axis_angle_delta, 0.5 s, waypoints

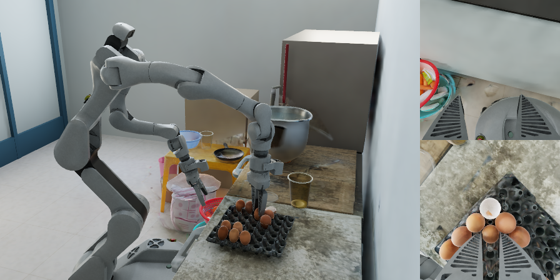R 585 -269 81, 0 0 -100, 46 -89 0, 33. L 332 204 -129, 41 -4 -91, -1 -100 4, 119. Base. Camera 489 -1719 904, -6 94 -34, 100 7 0

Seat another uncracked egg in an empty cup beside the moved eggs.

right position: -0.1 -0.3 5.5; rotation: -0.73 0.33 0.60 0.2; gripper: 3.0
base: 0.0 0.0 0.0
